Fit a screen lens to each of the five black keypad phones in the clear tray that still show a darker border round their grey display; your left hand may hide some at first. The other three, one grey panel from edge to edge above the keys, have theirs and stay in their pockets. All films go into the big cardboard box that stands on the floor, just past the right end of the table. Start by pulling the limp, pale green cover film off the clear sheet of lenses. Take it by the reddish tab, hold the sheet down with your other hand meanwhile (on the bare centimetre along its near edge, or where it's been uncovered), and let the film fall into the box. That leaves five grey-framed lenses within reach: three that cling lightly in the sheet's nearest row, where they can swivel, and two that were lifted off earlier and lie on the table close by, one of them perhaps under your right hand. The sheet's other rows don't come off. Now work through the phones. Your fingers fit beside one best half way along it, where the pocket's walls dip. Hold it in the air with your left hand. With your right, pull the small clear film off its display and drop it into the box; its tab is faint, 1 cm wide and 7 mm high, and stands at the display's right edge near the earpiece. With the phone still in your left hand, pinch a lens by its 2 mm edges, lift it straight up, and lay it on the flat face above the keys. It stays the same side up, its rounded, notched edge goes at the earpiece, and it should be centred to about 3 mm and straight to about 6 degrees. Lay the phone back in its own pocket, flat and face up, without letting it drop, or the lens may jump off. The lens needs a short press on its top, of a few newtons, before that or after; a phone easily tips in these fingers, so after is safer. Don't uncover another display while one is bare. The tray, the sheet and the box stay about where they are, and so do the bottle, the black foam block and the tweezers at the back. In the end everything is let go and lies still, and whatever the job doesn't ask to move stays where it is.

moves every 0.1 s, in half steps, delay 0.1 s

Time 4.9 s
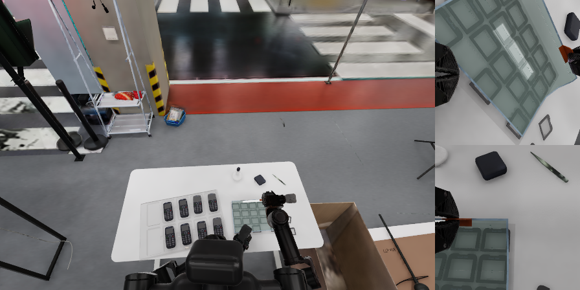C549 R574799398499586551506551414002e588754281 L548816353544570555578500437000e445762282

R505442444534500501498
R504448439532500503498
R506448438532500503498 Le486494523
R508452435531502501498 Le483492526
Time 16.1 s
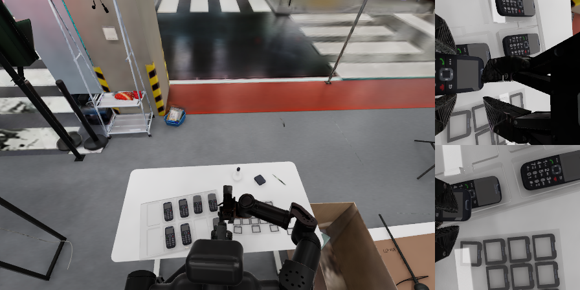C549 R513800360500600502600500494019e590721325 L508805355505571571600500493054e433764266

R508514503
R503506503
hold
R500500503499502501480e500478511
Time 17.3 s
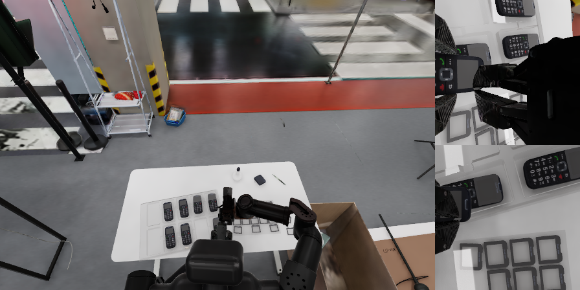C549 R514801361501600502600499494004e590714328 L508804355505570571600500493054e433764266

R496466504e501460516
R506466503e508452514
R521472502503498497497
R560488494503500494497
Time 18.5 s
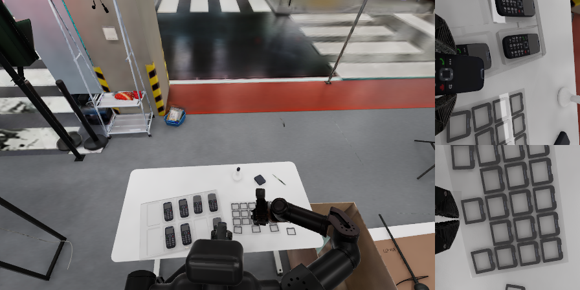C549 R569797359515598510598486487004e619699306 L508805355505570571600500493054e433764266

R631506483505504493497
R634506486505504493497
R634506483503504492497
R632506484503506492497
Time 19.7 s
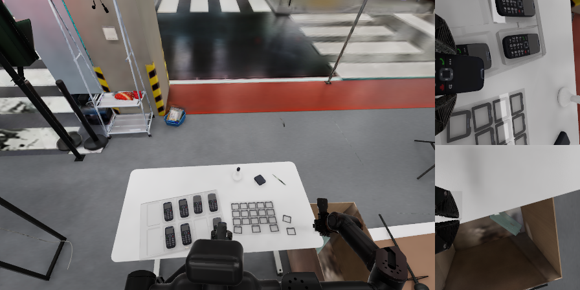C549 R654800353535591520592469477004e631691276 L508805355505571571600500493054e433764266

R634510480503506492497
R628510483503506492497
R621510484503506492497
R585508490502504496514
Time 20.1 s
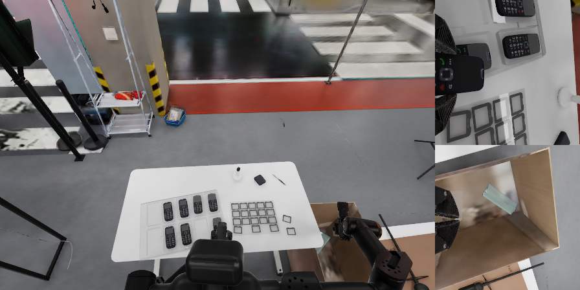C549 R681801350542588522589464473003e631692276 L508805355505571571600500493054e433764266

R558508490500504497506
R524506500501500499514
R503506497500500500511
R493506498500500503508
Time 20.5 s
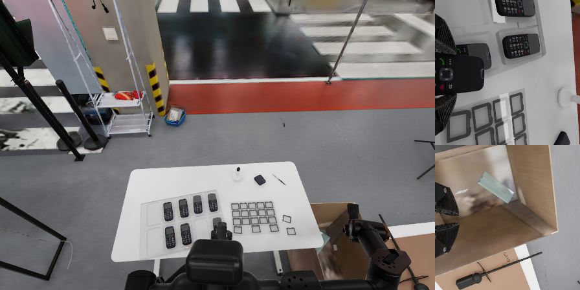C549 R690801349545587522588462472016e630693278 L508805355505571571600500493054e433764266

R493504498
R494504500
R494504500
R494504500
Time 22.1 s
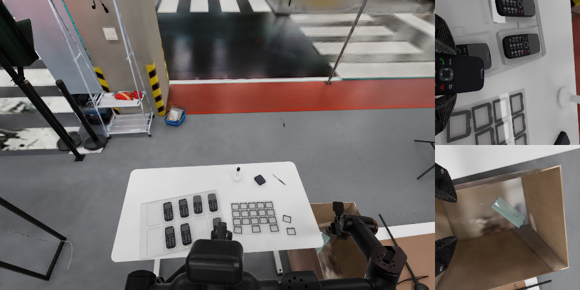C549 R661806351529594516595474483057e630693281 L508805355505571571600500493054e433764266

R365516521488486519506
R365516518488486519500
R366516520488486519500
R369516520488486519500
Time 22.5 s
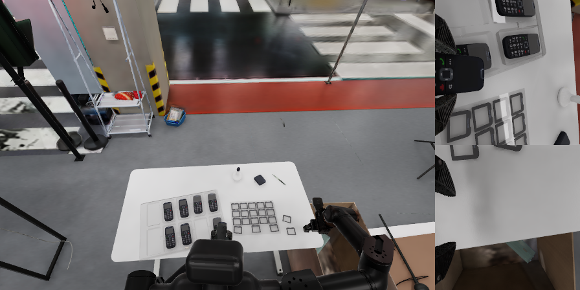C549 R633810354513599508599487494062e627695289 L508805355505571571600500493054e433764266

R376514519489488518500e480530546
R410510515492490512500e483530532
R435512509494494511500
R472506502497498506500
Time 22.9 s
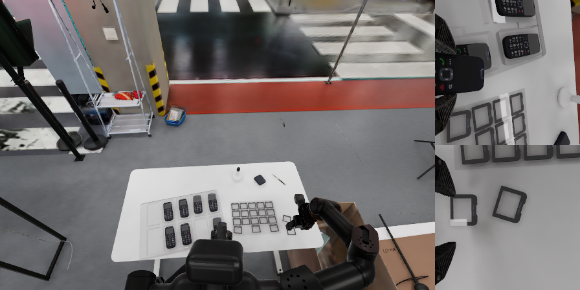C549 R612813357502600502600498502062e624699296 L508805355505571571600500493054e433764266

R493502501
hold
hold
hold
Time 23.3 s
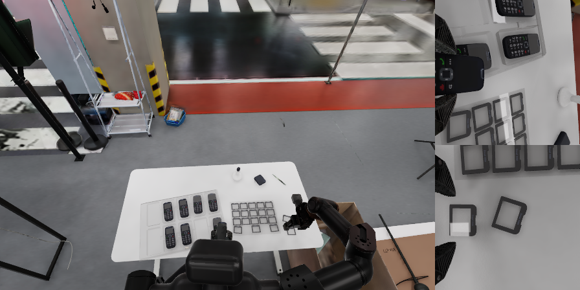C549 R611813357501600502600499502062e624700298 L508805355505571571600500493054e433764266

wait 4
R501508501
R501518504
R501528504
R501534501
R501528499
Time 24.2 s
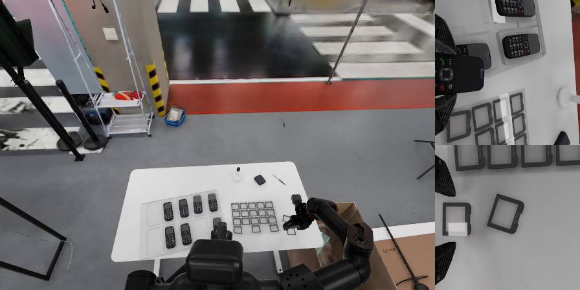C549 R611817358501600503600499502062e623701299 L508805355505571571600500493054e433764266

R500520497
R499510499
R499504499
R500502500499498499477
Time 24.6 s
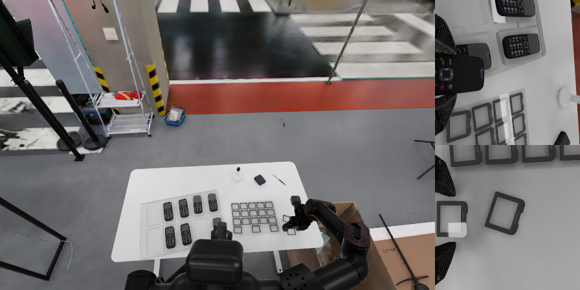C549 R611820358501600503600499502062e622703300 L508805355505571571600500493054e433764266

R500502500499498499477
R499502499500500500482
R506504497500500497492
R506504497499500499493
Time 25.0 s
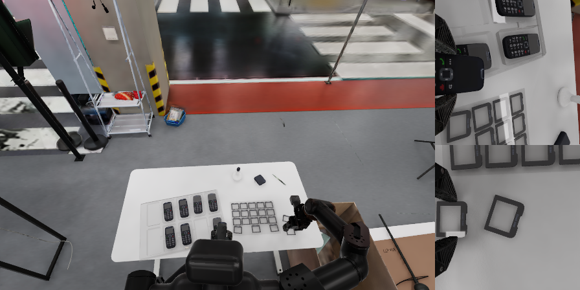C549 R610819358501600502600499503048e622703300 L508805355505571571600500493054e433764266

R506504497499500499493
R506496497
R507490499
R504472499
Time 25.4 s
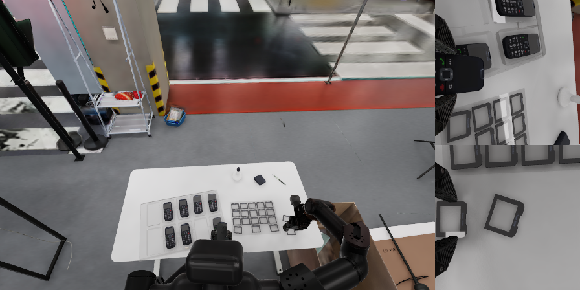C549 R611819358501600502600498503048e622702300 L508805355505571571600500493054e433764266

R501458501
R500462506
R498472504
R499486501
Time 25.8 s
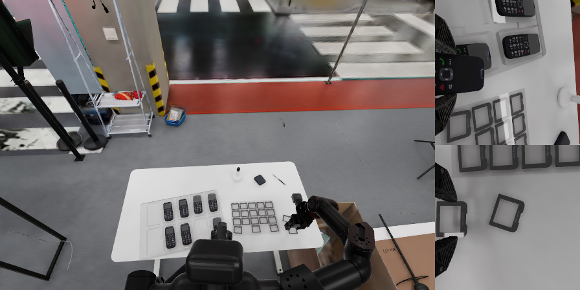C549 R611812358502600502600498503048e623700298 L508805355505571571600500493054e433764266

R501494501
hold
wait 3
R484498501
R469496501
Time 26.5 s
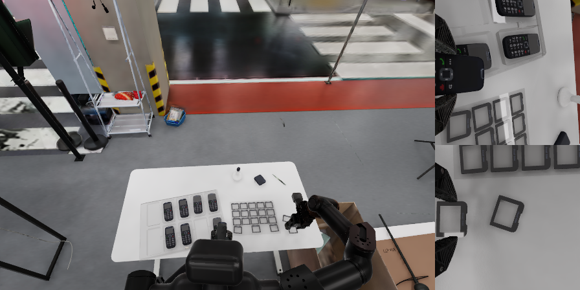C549 R611811358502600502600498502048e623700298 L508805355505571571600500493054e433764266

R430490504501502501490
R402486503
R385486502501500501490
R384486501501502501490
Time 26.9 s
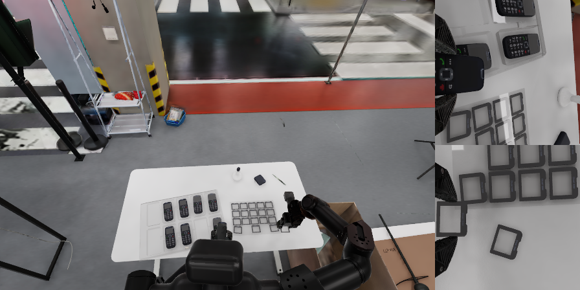C549 R594808359502600503600498500048e622701300 L508805355505571571600500493054e433764266

R381486501
R381486501500500503490
R380486499500502503490e476532527
R383486499e472538529
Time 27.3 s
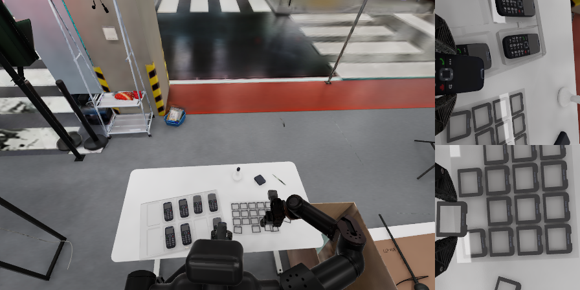C549 R570804360502600503600498498048e618704305 L508805355505571571600500493054e433764266

R378486498501502504490
R380486499
R381484498500502503490
R380484499
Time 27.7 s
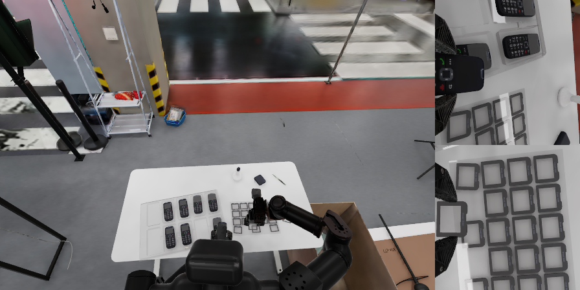C549 R546801360500600504600500495048e610710313 L508805355505571571600500493054e433764266

R383486499501502501490
R385488499
R397496497
R405502497
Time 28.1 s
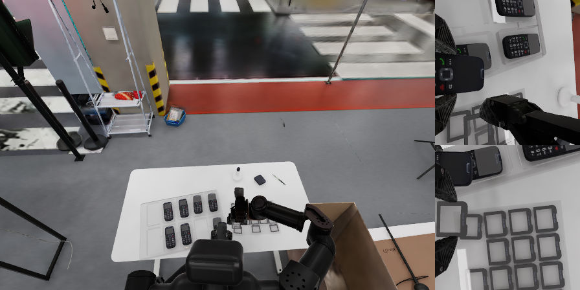C549 R523799360499600505600501494048e599715322 L508805355505571571600500493054e433764266

R421504499e443500539
R429506497e446492536
R460506504
R479510500
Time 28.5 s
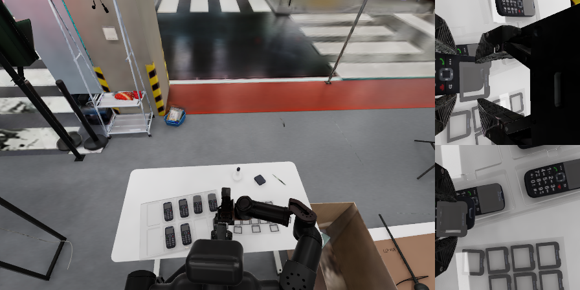C549 R509799360499600505600501495048e589716328 L508805355505571571600500493054e433764266

R496516501
R499518499e494482511
R502518496e495476513
R504512502
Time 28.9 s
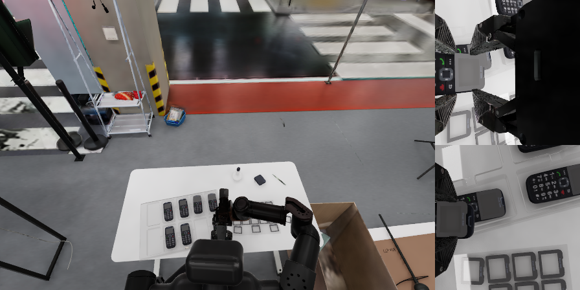C549 R509802360499600504600501494048e587715330 L508805355505571571600500493054e433764266

R501508501
R500504500
hold
hold
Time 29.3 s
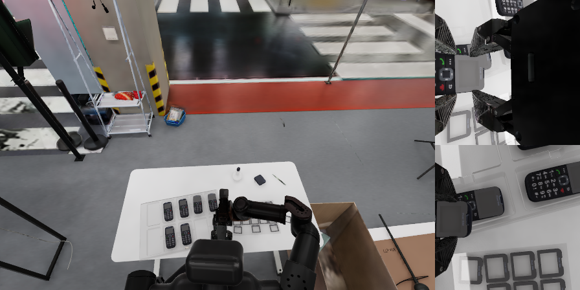C549 R509803360499600504600501494048e586714330 L508805355505571571600500493054e433764266

hold
R500502500
R501504501
R501502501500502500514
R503502500499500501514e500490503
R501502499499500501511e500490503
R504500502501500499505
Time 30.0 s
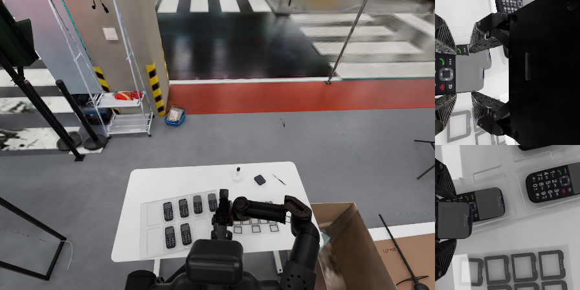C549 R509803360499600504600502494059e586713331 L508805355505571571600500493054e433764266

hold
hold
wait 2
R500492503
R500484503
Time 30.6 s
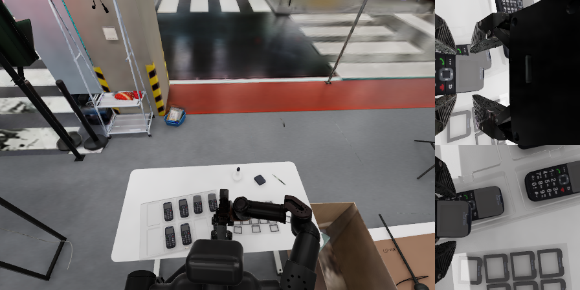C549 R509803360499600504600501494060e587712331 L508805355505571571600500493054e433764266

R505470506
R510464507
R541472512e531462496 L489500502500496500490
R569482510e550460484 L479502503500494500490
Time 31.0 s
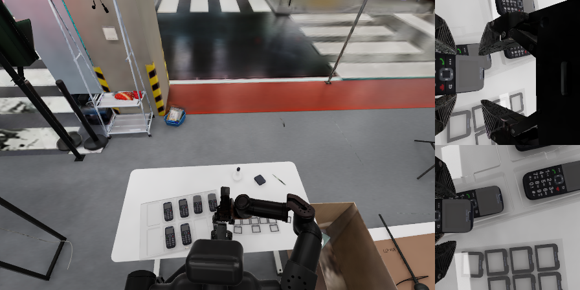C549 R512797361498600504600502494060e591709329 L508805355505571571600500494054e433764265

R603488514 L450502511500488500490
R610488513 L426502514500484500490
R604490513 L406502519500478500490
R592490511 L397504518500476500490
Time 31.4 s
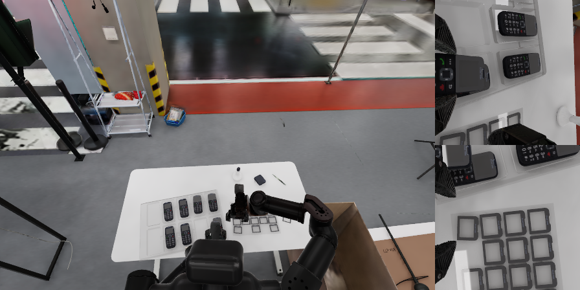C549 R533795364499600504600501494060e602702324 L495805357497571571600500504054e428763263

R558494507 L412508516500480500490
R531496507 L429512514500484500490
R510498502 L459524508500490500490
R504500502 L476536503
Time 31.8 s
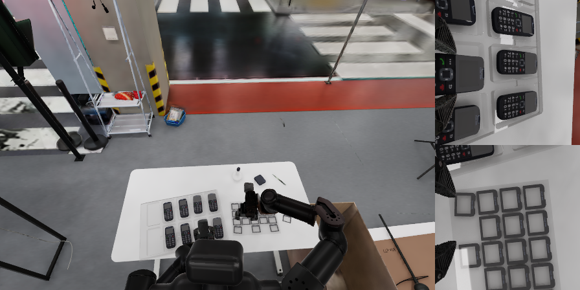C549 R541794364499600504600501494060e608700320 L481808360489571570599499516054e424762260

L490542498
L494538497e506502489
L499530499e507502490
L499522499
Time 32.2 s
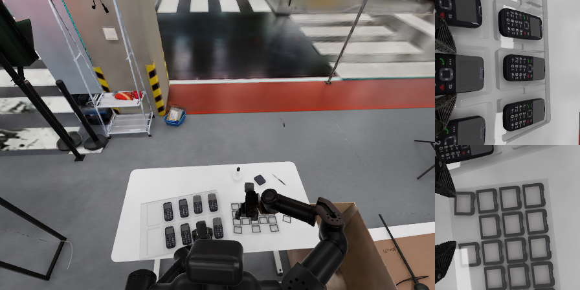C549 R541794364499600504600501494060e608700320 L479815360489571570599500516054e423762258

L499510501
L500504500
L501502499500498500514
L501502499500498500511
